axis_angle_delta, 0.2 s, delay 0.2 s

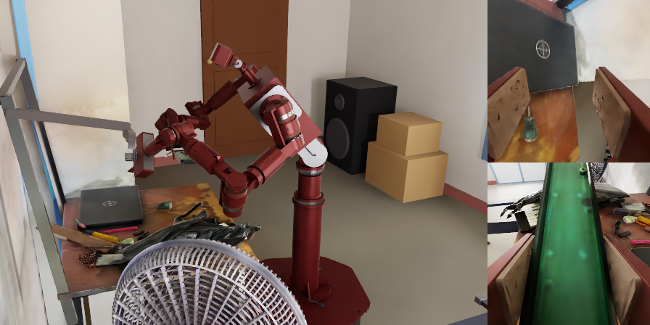R 566 84 210, -13 92 -37, 99 13 -2, 37. L 728 290 250, 52 -66 -55, 2 -63 77, 40. Base. Head 0 63. Camera 480 2013 876, -9 -94 -34, -100 9 0

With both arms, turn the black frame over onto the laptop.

right position: 5.6 -2.6 9.7; rotation: 1.00 0.05 -0.02 13.3; gripper: 0.0
left position: 0.0 0.0 0.0; rotation: 0.28 0.60 0.75 0.1; gripper: 4.0
head: 0.0 -0.1
